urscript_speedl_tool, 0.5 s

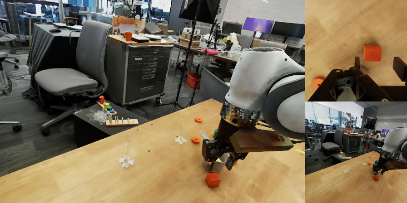R 249 384 384, 2 100 -1, -99 1 -16, 59. Camera 464, 6 45 89, 99 -13 0

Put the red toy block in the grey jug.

speedl(in_tool([0.009, -0.008, 0.054, 0.00, 0.00, 0.00]), a=5)
rq_move(85)
